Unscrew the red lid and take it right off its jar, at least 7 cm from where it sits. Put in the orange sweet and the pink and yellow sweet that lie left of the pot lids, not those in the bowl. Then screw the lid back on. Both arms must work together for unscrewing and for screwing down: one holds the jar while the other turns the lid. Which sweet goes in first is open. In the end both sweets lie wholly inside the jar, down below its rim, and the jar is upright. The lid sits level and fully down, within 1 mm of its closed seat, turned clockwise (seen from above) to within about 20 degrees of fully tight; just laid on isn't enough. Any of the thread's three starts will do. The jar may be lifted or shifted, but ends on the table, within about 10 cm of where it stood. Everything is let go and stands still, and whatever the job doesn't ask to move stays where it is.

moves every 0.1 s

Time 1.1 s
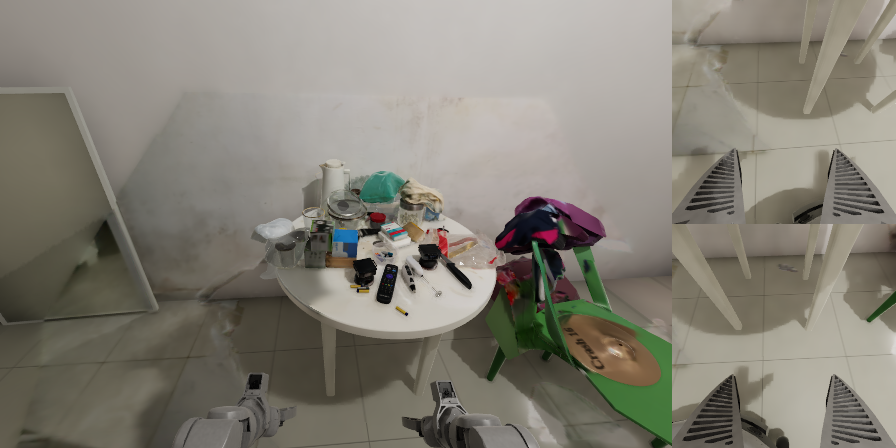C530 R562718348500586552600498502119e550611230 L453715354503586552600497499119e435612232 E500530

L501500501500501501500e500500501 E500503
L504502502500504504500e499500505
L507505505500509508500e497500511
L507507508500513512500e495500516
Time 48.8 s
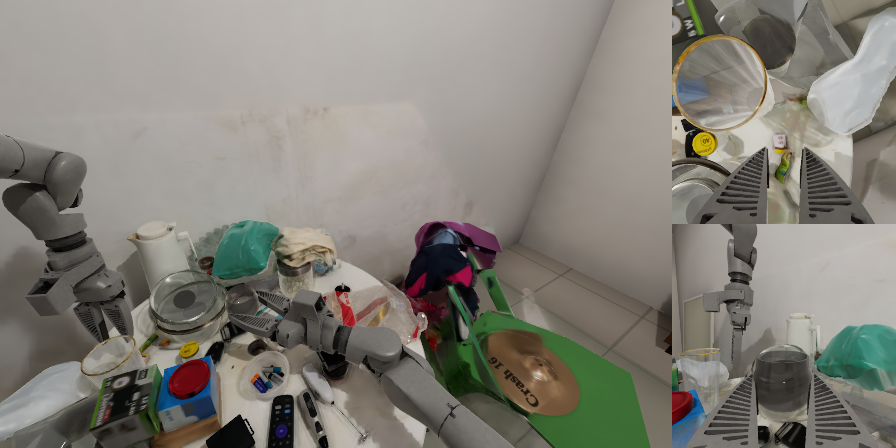C530 R439619366407497538538499593069e556606258 L369635349504600492401503489043e406506304 E500530

L504536508498494500500e521544524
L508532507499495499500e518539518
L507525505499497499500e513532512
L504516503e508521507
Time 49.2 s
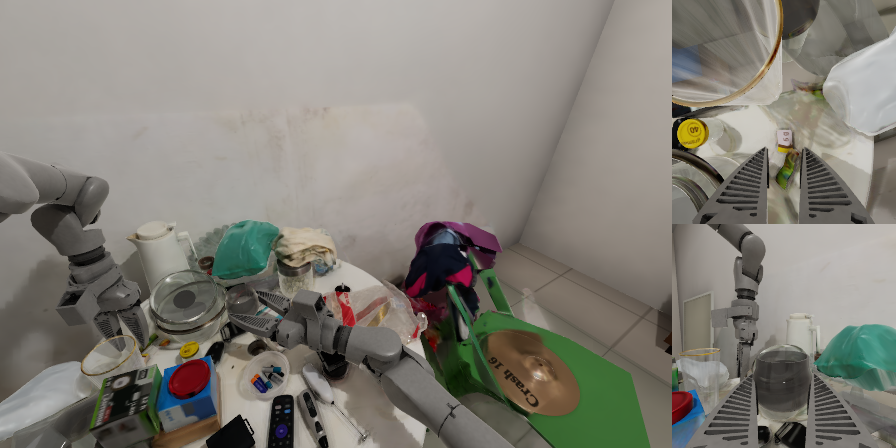C530 R439619366407497538538499593069e556606258 L372646352506599492402505483043e412519311 E500530

L502509498e504509503
L500503498
hold
hold
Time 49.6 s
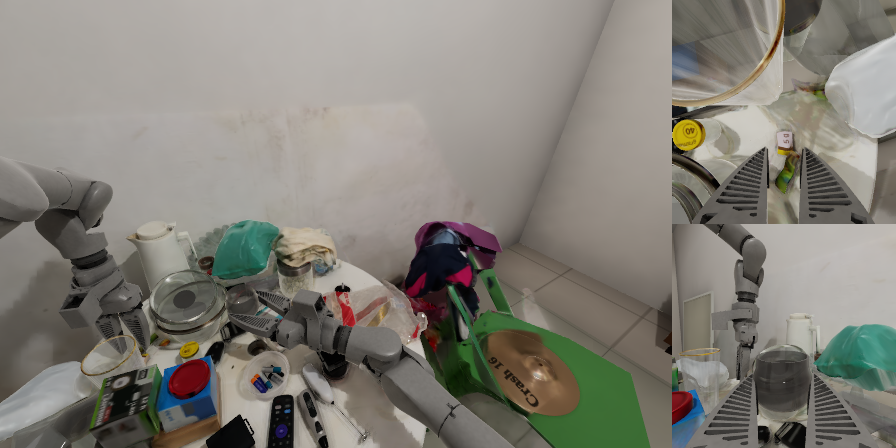C530 R439619366407497538538499593069e556606258 L372647352506599491402505483043e413522312 E500530

hold
L501506498
L502511499
L502514499
L502513500
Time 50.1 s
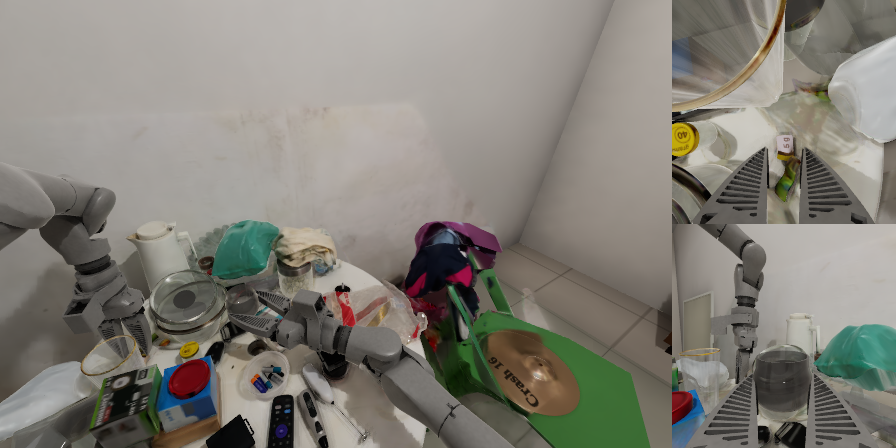C530 R439619366407497538538499593069e556606258 L372651351506599490402505483043e413524312 E500530

L501510500
L501509500
L501509500
L501507501
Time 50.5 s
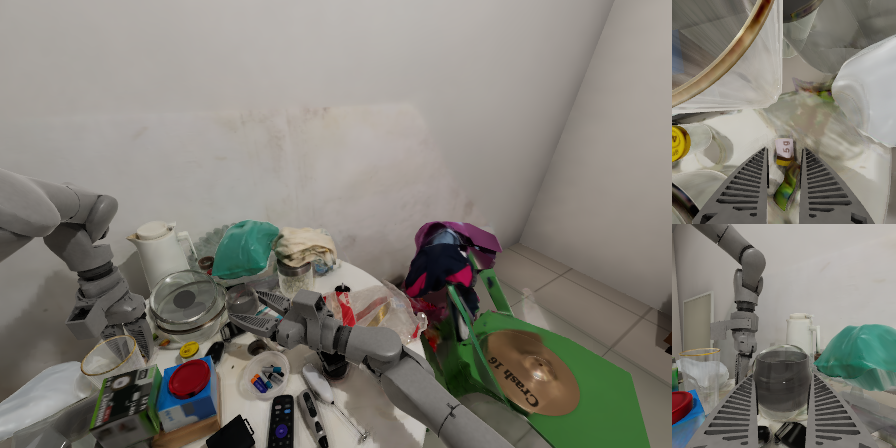C530 R439619366407497538538499593069e556606258 L372655351506599490402504483043e414526312 E500530

L501506501
L502506501
L502505501
L501504501
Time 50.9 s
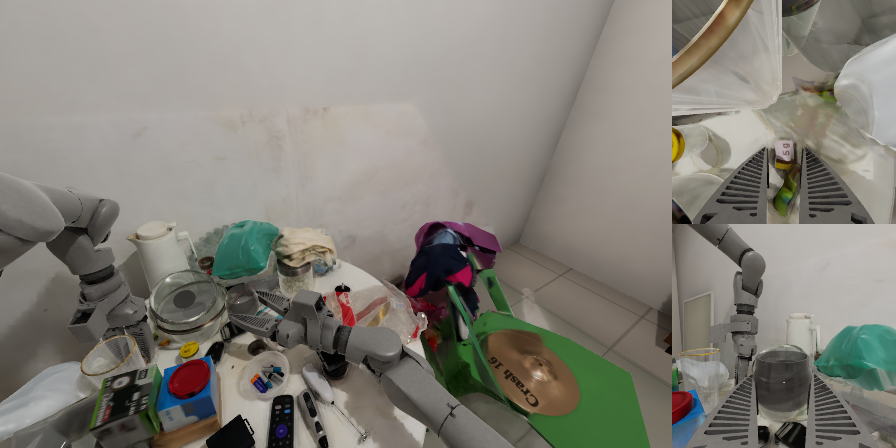C530 R439619366407497538538499593069e556606258 L373656350506599490402504483043e414528312 E500530

L501503502
L501502502
L501501502
L501501502
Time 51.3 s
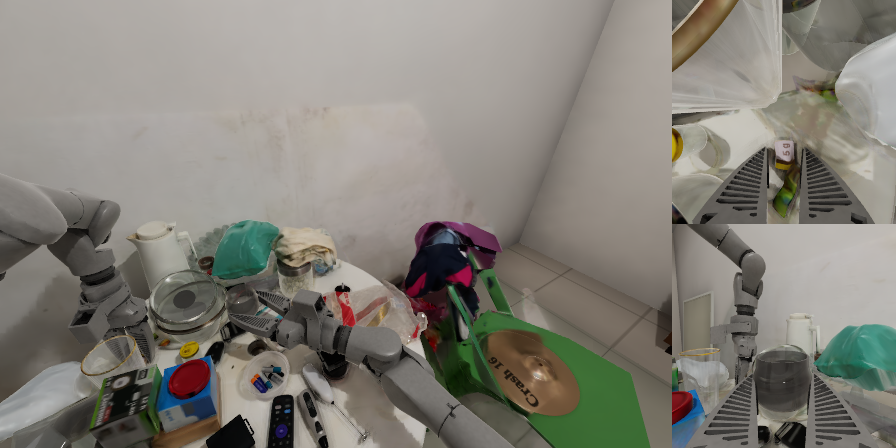C530 R439619366407497538538499593069e556606258 L373657351506599490402505483043e414529312 E500530

L501501501500500500495
L500501501500500500495
L500500501500500500495e497497499
L499500499500500500495e496496498
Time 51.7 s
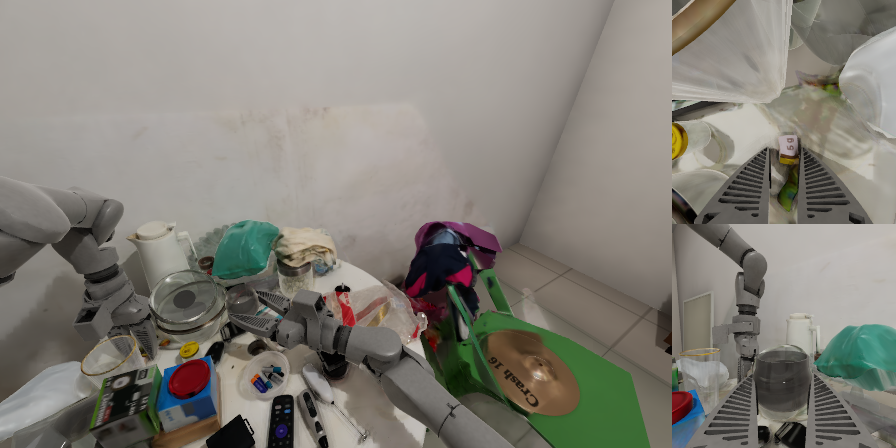C530 R439619366407497538538499593069e556606258 L373657352507599491401505483036e414529312 E500530

L497501494500498500495
L499499501500500501495
L500499501500501500495e502501501
L501500500500500500495
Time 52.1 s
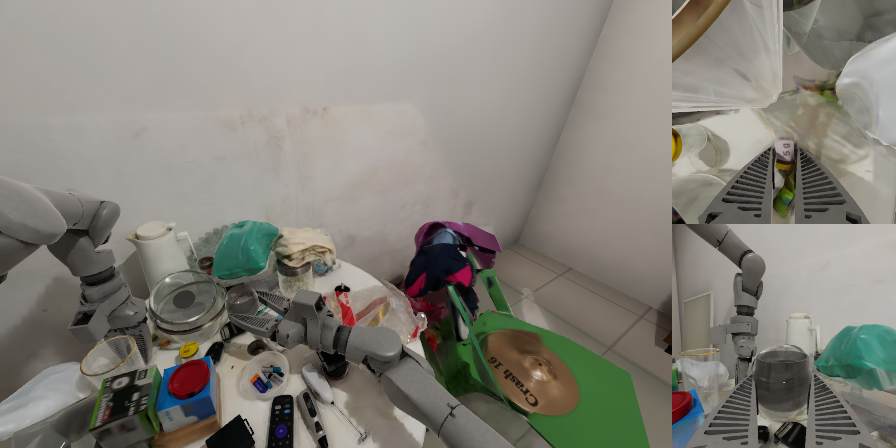C530 R439619366407497538538499593069e556606258 L373657350506599490402504483027e414529312 E500530

L501500502500500500495
L501499502500500500495
L499501498500500500495e498498499
L500500498500500500495
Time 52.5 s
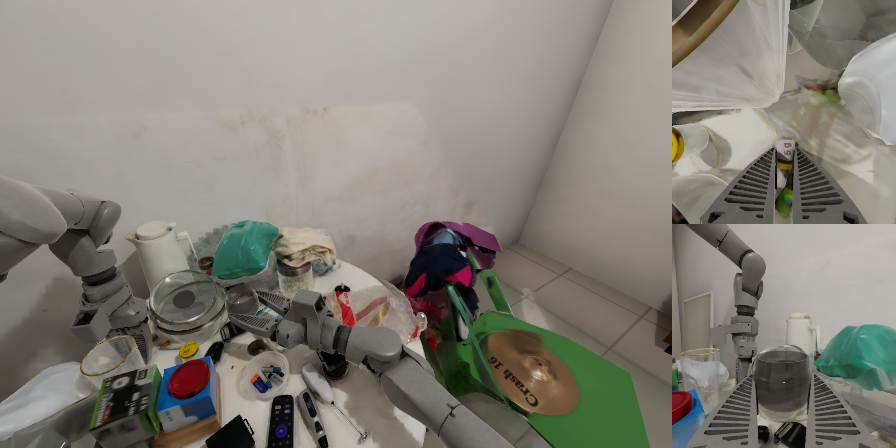C530 R439619366407497538538499593069e556606258 L373657351506599490402505483019e414529312 E500530

L499499501500500500495
L500500501500500500495
L499501499500500501495e499498499
L500500499500500500495
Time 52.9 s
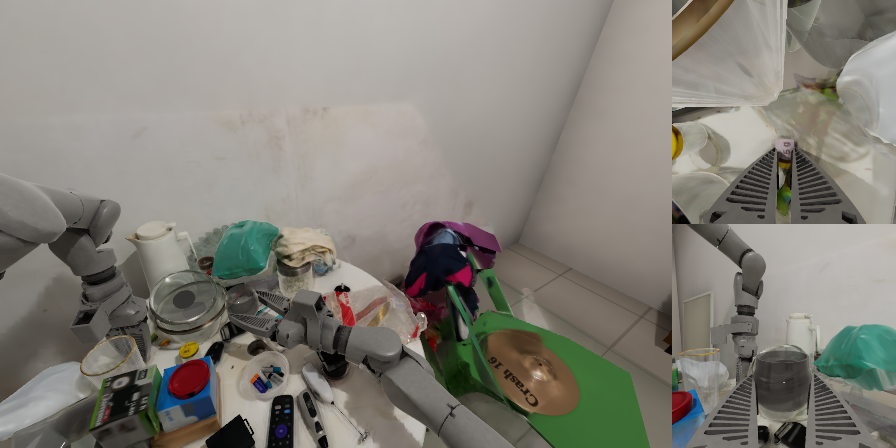C530 R439619366407497538538499593069e556606258 L373657351506599491402504483016e414528312 E500530

L501500499500500499495
L500500500500500500507
L501499501
L501497500
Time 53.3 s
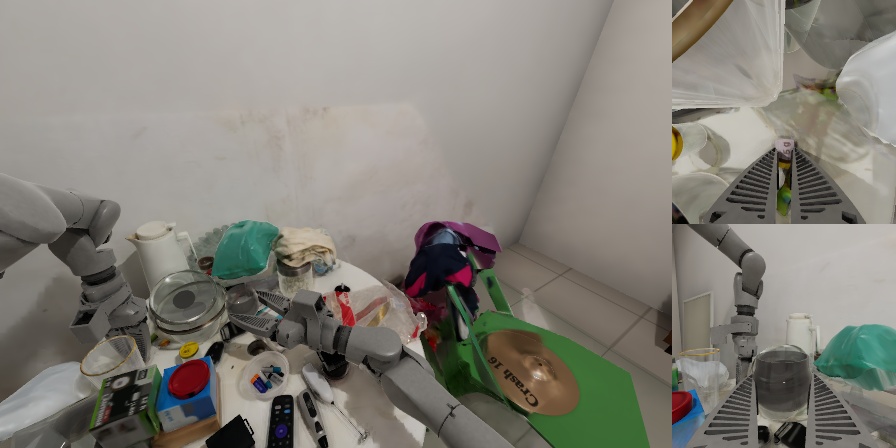C530 R439619366407497538538499593069e556606258 L373657351506599491402504483016e414528312 E500530

L501495500
L499493500
L498491501
L498489501
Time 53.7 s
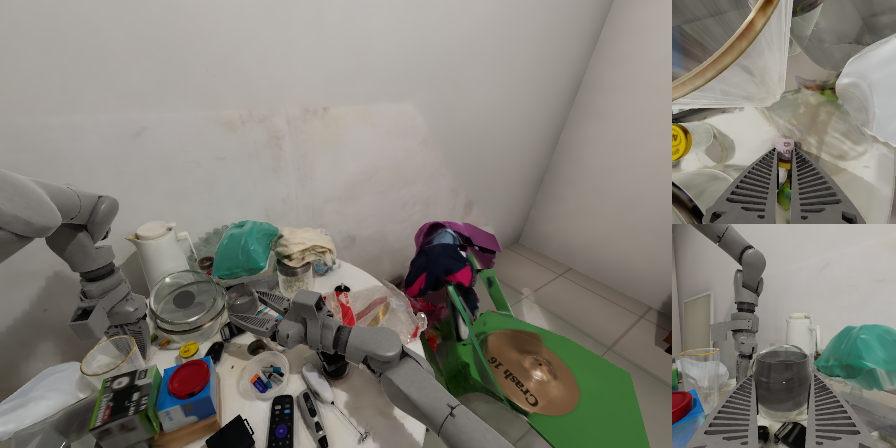C530 R439619366407497538538499593069e556606258 L373654351506599491402505483016e414526312 E500530

L498486501
L498491500
L497496500
L497499499
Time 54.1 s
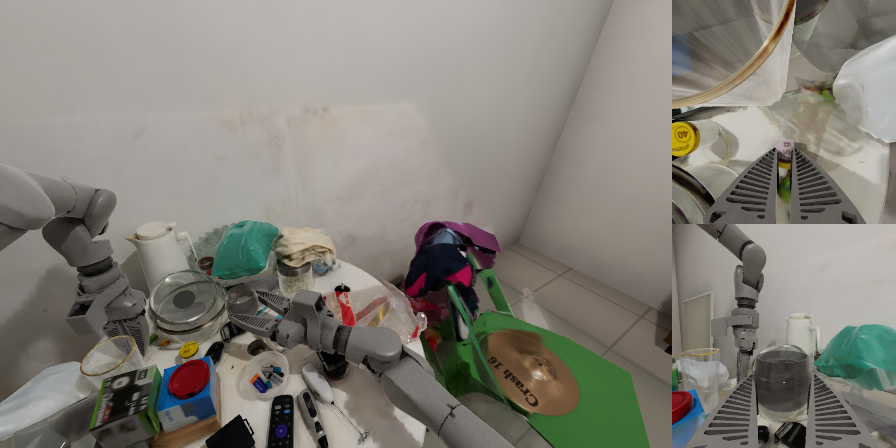C530 R439619366407497538538499593069e556606258 L373652352506599491402505483016e413524312 E500530

L497499499
L498499499
L498499499
hold
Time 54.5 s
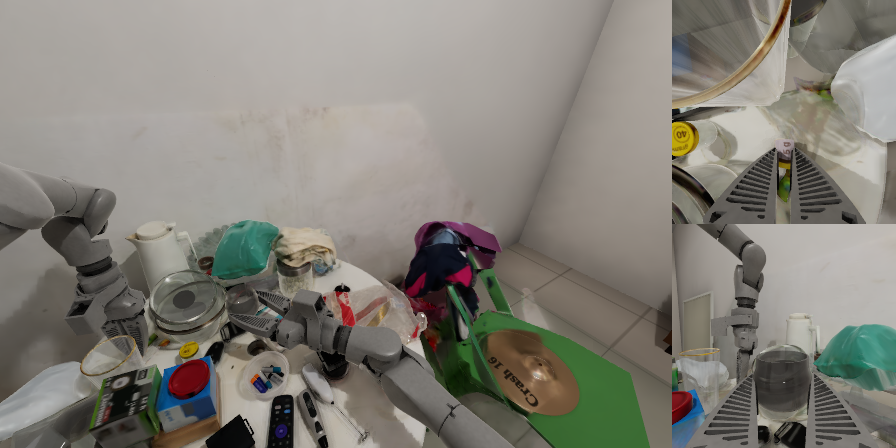C530 R439619366407497538538499593069e556606258 L373651351506599491402504483016e413523312 E500530

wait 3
L500495501500501500500e499496499
L501483502500504499500e496483497
L505466504501509498500e492465492
L507451505502512498500e489450486
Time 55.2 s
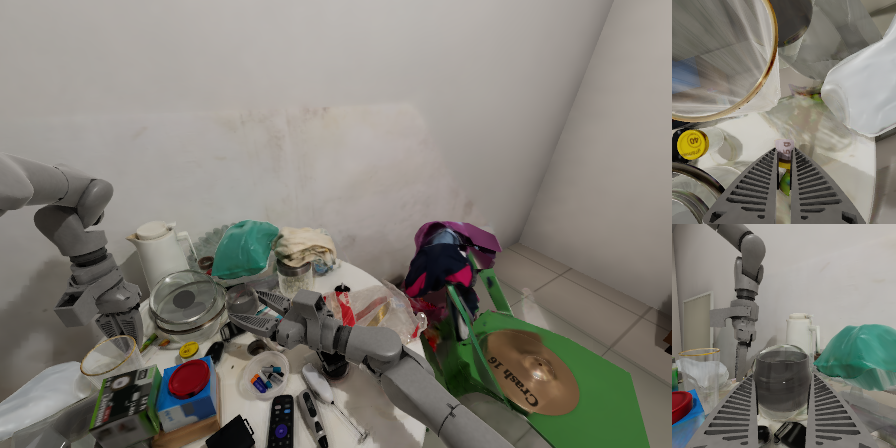C530 R439619366407497538538499593069e556606258 L372643350506599489400505491016e411515309 E500530

L509440508504516498500e487442479
L511436508505518498500e485443473
L512437508505518498500e486448469
L512444507505516499500e487457469
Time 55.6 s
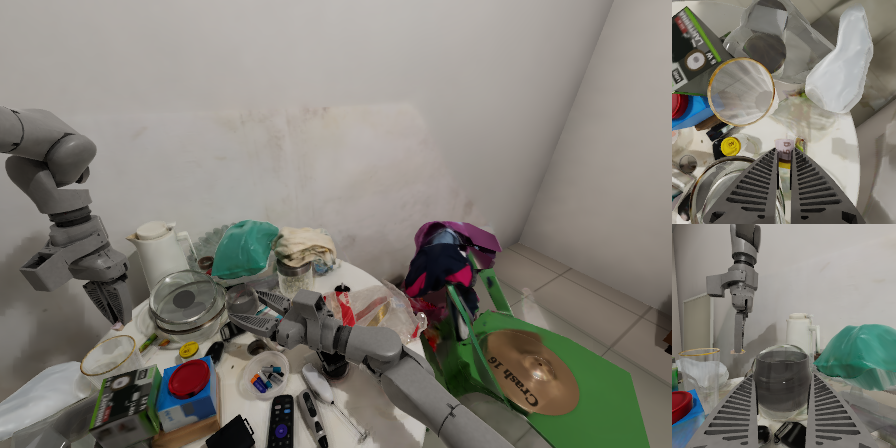C530 R439619366407497538538499593069e556606258 L375620352504600492401505516016e406494299 E500530

L511456505505513500500e490467473
L508471503503509500500e494479481
L504487503502504499500e497492492
L503497503
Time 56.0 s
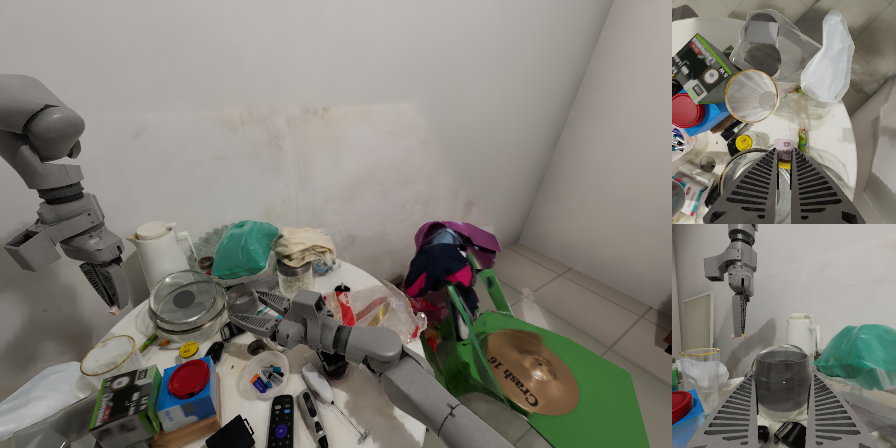C530 R439619366407497538538499593069e556606258 L377610352503600495404505526016e403486293 E500530

L502499502
L502499501
L502500501
L502500501
hold
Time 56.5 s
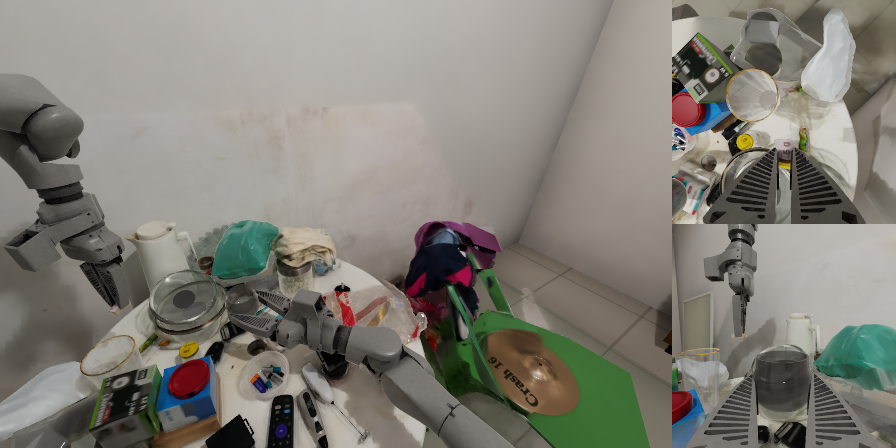C530 R439619366407497538538499593069e556606258 L377610353504600495404505526016e404486293 E500530

hold
L518497510501505500500e508496504
L563490531503517501500e526485510
L615484542505530501500e548474514
L642489528504537502500e561471514
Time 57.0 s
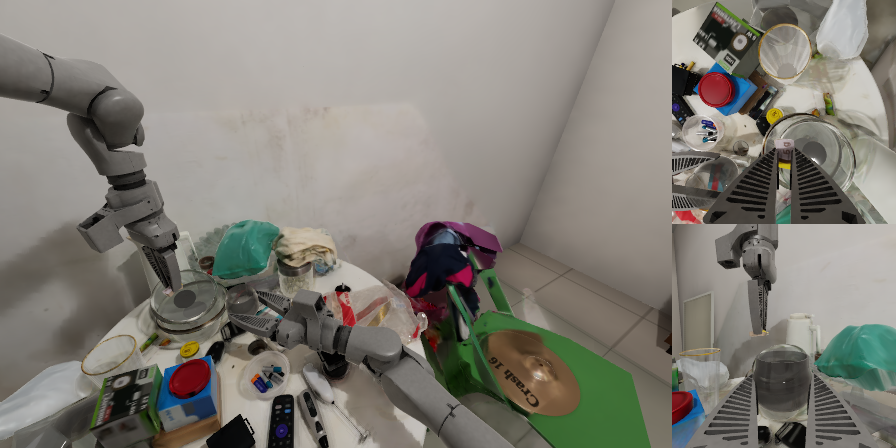C530 R439619366407497538538499593069e556606258 L410606365504600499415504552016e415480296 E500530

L631497505502534503500e560475509
L586503491500523503500e543485505
L533503493500510502500e520494501
L506500499
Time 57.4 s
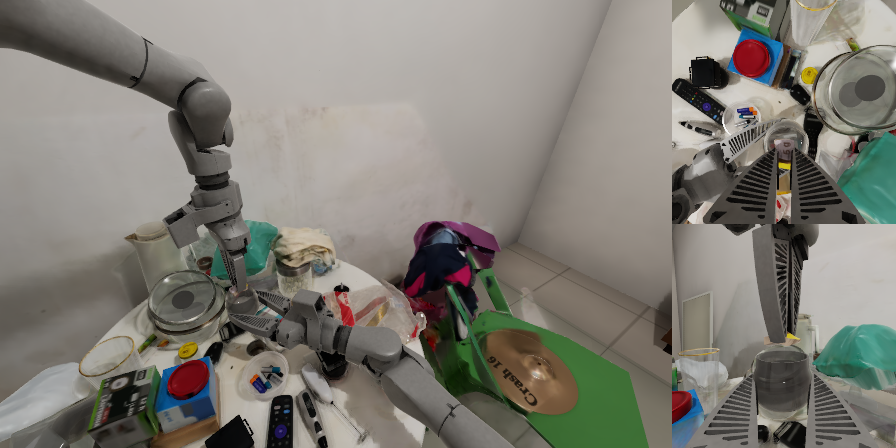C530 R439619366407497538538499593069e556606258 L439607364501600499432502573016e430474299 E500530

hold
hold
hold
L500505501
L500511500
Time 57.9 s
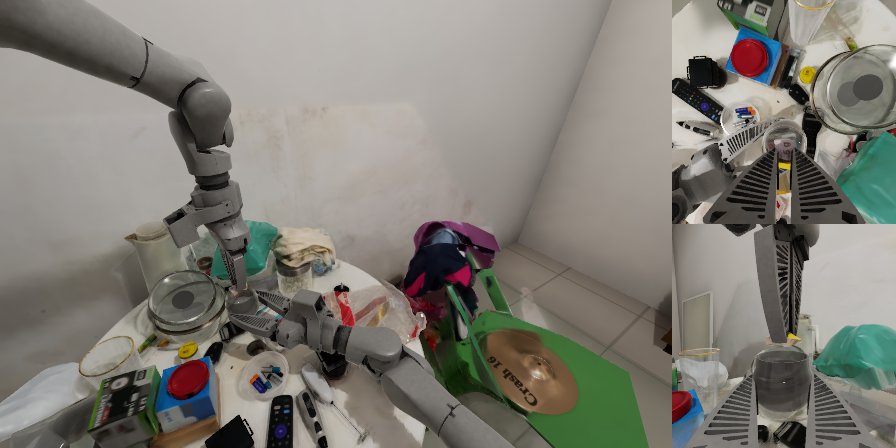C530 R439619366407497538538499593069e556606258 L439607364501600500432501573016e430474299 E500530

L500515499
L500516498
L500516498
L500516498
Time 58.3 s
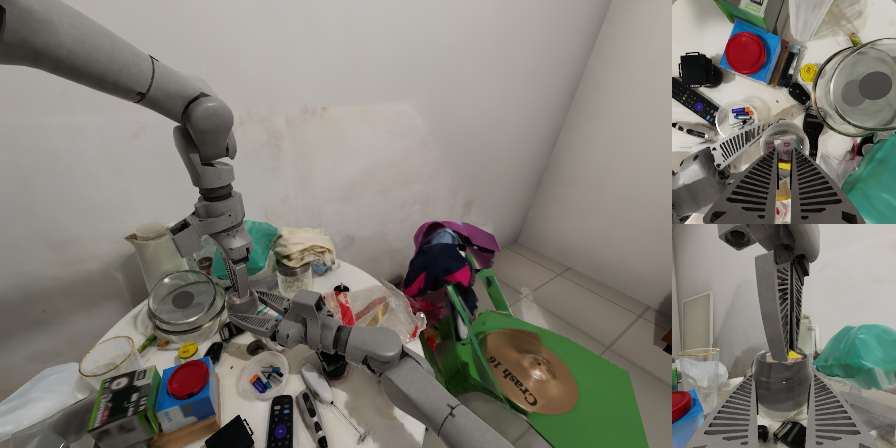C530 R439619366407497538538499593069e556606258 L439613365501600500432501573016e430477301 E500530

L500514498
L499513498
L499508499499500500514
L500504499499500500514
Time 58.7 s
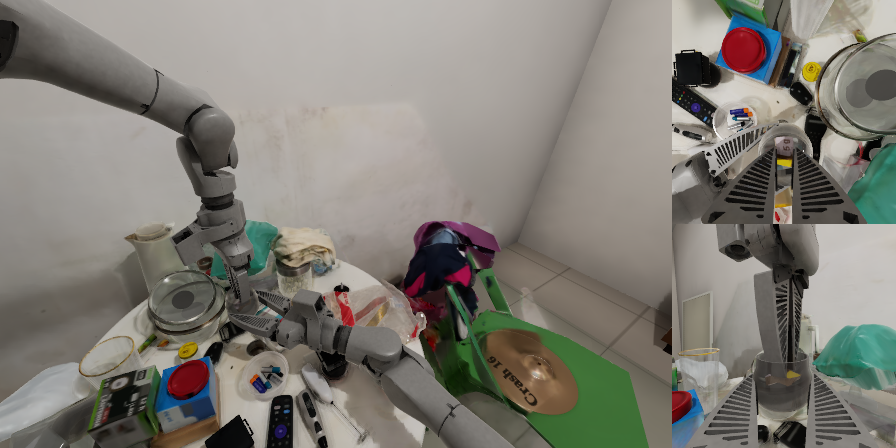C530 R439619366407497538538499593069e556606258 L439617364501600499432501573022e429479302 E500530

L499501500500500500510
L500501499500500500506
L500501499500500500506
L500500499500500500506
L500494499500500500505
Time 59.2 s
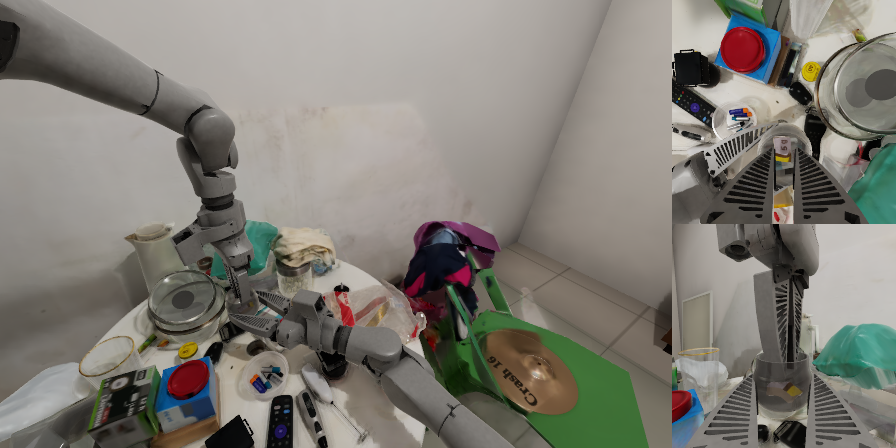C530 R439619366407497538538499593069e556606258 L439617364501600499432501573024e429479302 E500530

L500488499500500500505
L500490500500500500505
L499490501
L499487501
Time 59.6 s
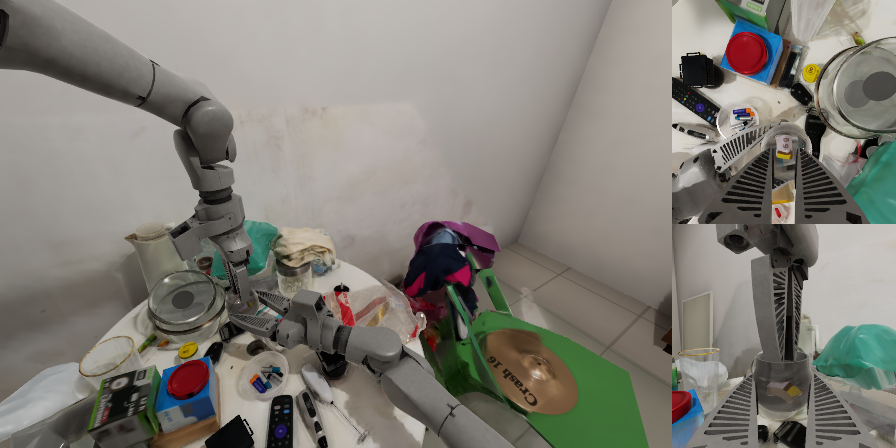C530 R439619366407497538538499593069e556606258 L439613364501600499432502573029e429477301 E500530

L499489501
L499489502
L499486501
L499489502
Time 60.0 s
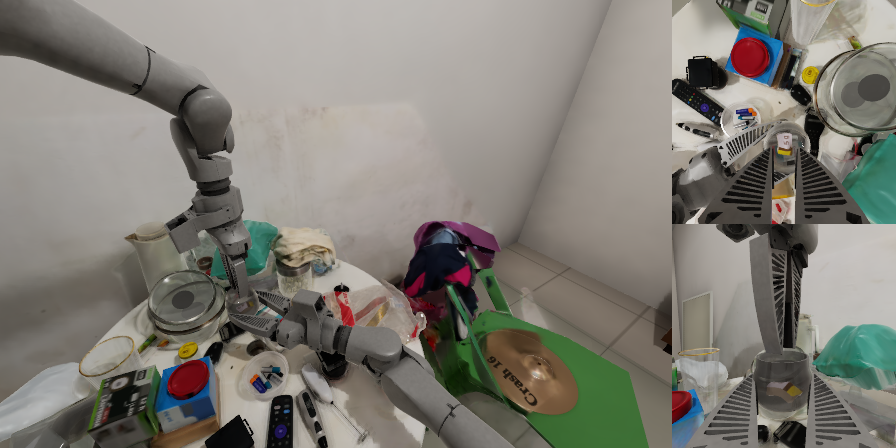C530 R439619366407497538538499593069e556606258 L439610363501600499432502573029e430475299 E500530

L499488502
L499486502
L499489502
L500495502
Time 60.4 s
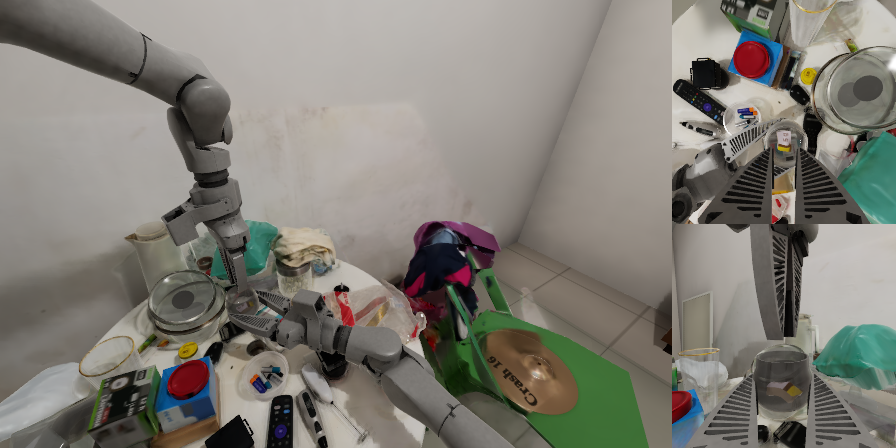C530 R439619366407497538538499593069e556606258 L439606364501600499432502573029e430474298 E500530

L500498501
L500498501
L500498501
L500498501
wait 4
L492500504500498500500e495502500
L470501512501495499500e482507500
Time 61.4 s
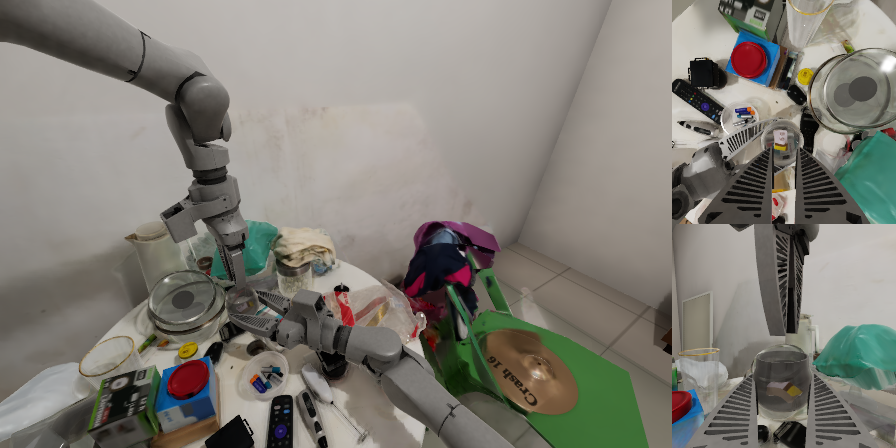C530 R439619366407497538538499593069e556606258 L436604366501600500431501572029e428475298 E500530

L439506516502490498500e464515499
L410513512502484497500e450522495
L393521499501481497500e444529491
L386528482499480499500e444533486
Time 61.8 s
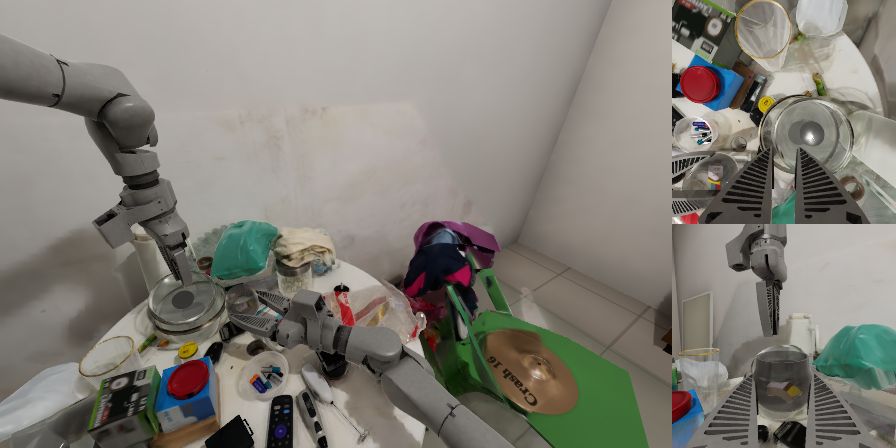C530 R439619366407497538538499593069e556606258 L398609369501600503418499557029e411483296 E500530

L393532467498481499500e450533484
L415532459496483499500e462528484
L448522469497489499500e477519489
L480512484499495499500e490509495
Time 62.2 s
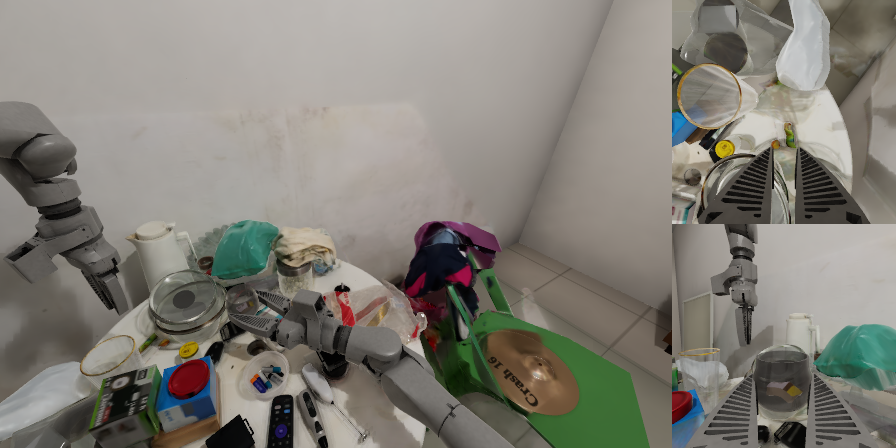C530 R439619366407497538538499593069e556606258 L370618357501600500409501540029e398492291 E500530

L496505495
L502501500
hold
hold
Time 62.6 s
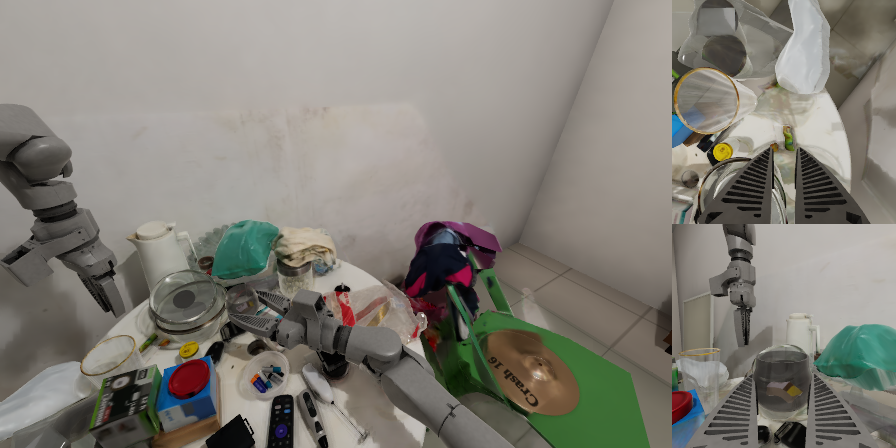C530 R439619366407497538538499593069e556606258 L369619356501600500408501539029e397492290 E500530

L501502499
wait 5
L500503501500501500500e500502502
L500511506502504499500e497506501
L500521511504508497500e493512499
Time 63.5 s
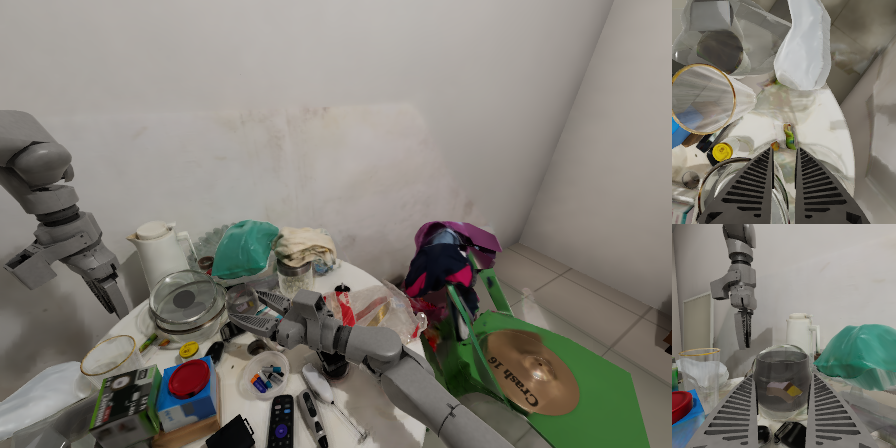C530 R439619366407497538538499593069e556606258 L369622358503600502410501543029e396494290 E500530

L500530513506511495500e489518497
L504535513508513494500e486521495
L507537511509514493500e485522492
L510537506509514493500e485524491
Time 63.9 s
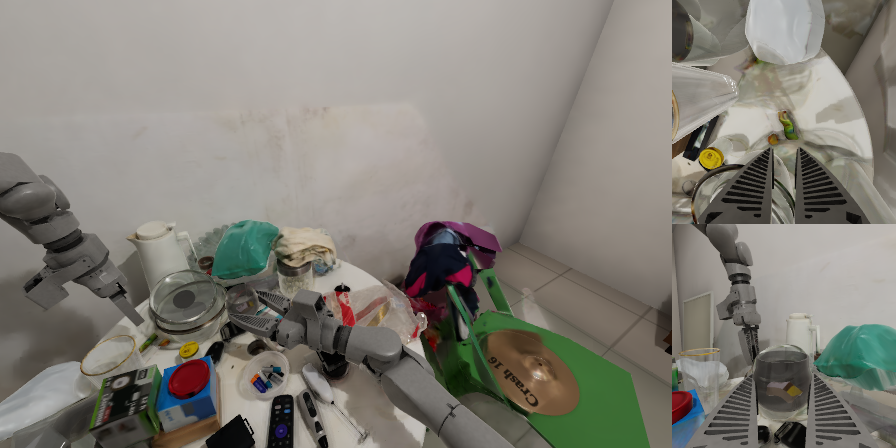C530 R439619366407497538538499593069e556606258 L371635364513598513420503560029e391502288 E500530

L511535502509514493500e485524490
L513531498508513493500e487522490
L513525495507511494500e489519491
L510517495506508495500e492514492
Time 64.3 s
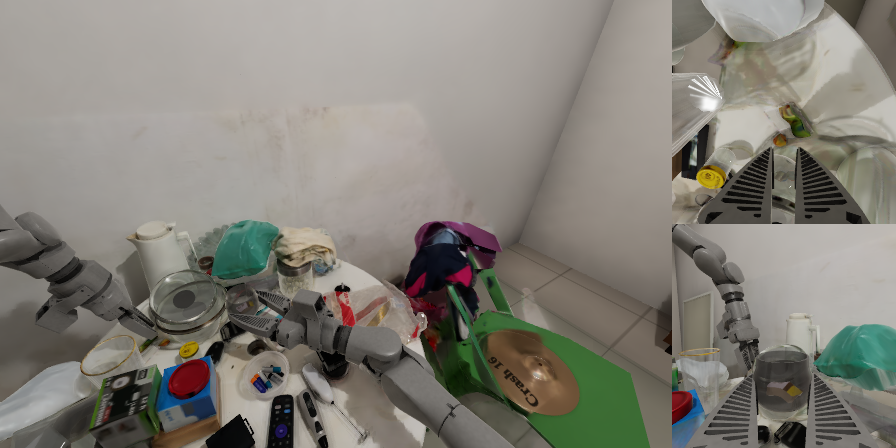C530 R439619366407497538538499593069e556606258 L377646364525595521432502573029e386510285 E500530

L506510495503505497500e495508495
L501504498e498504498
hold
hold
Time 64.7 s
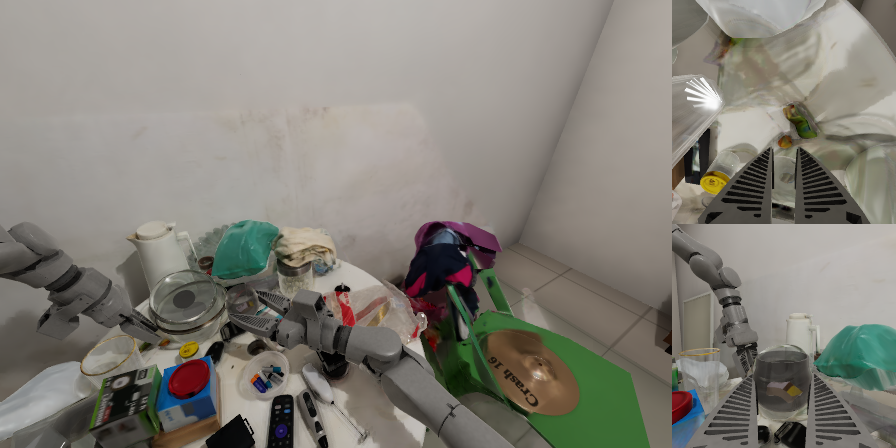C530 R439619366407497538538499593069e556606258 L378648364527594522434502575029e385512283 E500530

hold
hold
hold
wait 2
L502505501
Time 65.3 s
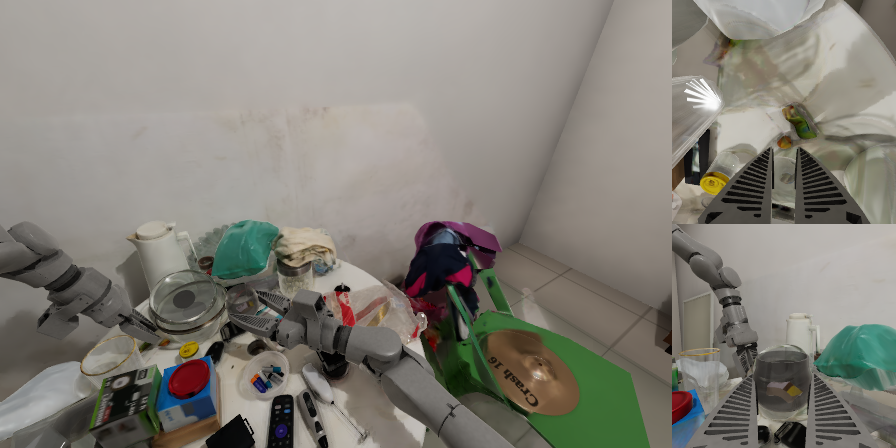C530 R439619366407497538538499593069e556606258 L378648363527594522434502575029e385512284 E500530

L503511502
L503508502
L503508501
L504509504
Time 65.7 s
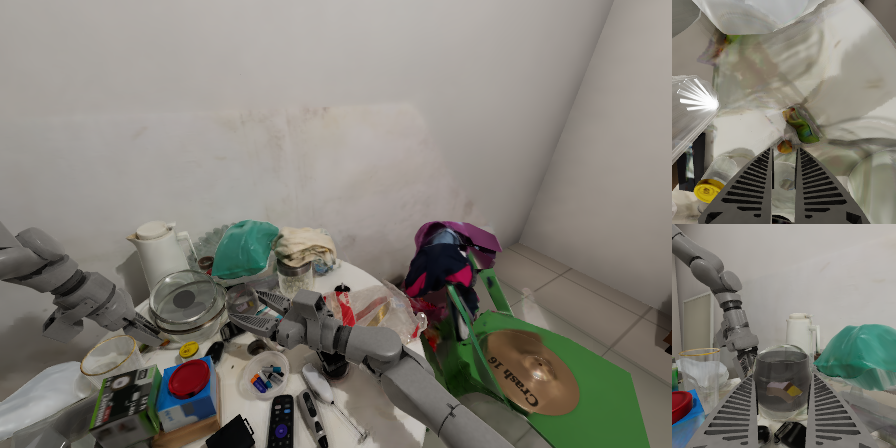C530 R439619366407497538538499593069e556606258 L379651364527594521434502575029e386514285 E500530

L504508503
L504508502
L504508503
L503506503
